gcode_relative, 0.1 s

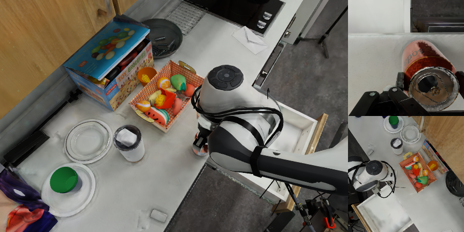R 650 96 300, -1 0 -100, -29 96 0, 65. Camera 514 348 1004, 34 -29 -89, -64 -77 0

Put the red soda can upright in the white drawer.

G91 G1 X0.8 Y-0.1 Z1.8 A0.0 B0.0 C0.0 S65.1
